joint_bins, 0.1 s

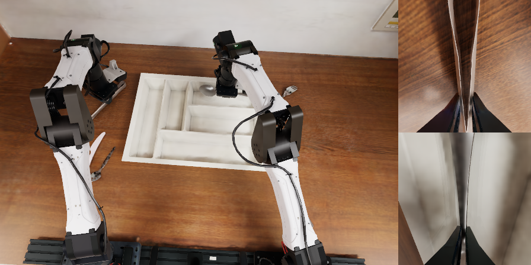R joints 21 154 148 -71 3 111, 532 -61 43, 22 4 -98, -98 2 -22, 6. L joints 10 146 129 -72 -1 41, 487 344 13, 0 0 -100, -50 -87 0, 13. Camera -6 7 794, 45 1 -90, 6 -100 2

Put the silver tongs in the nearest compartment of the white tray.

128 128 128 129 127 128 0 128 128 128 128 128 128 0
